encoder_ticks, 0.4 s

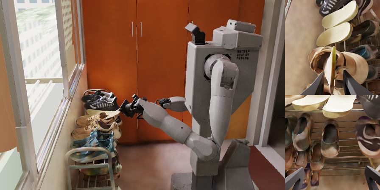R joints 31 -3 -2 125 -3 -26 0, 444 -240 9, 93 0 -38, 0 -100 0, 89. L joints 13 26 -22 -115 -29 8 54, 566 20 157, 52 -73 -44, -67 -3 -74, 27. Torso joints -380. Base. Camera 575 1659 857, -8 -94 -34, -100 9 0
2403,2012,2024,3475,2011,1747,2050,89,2192,2342,1797,738,1720,2141,2666,27,-380,0,0,2048

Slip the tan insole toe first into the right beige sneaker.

2403,2012,2024,3475,2011,1747,2050,89,2187,2347,1808,722,1729,2141,2671,31,-380,0,0,2048
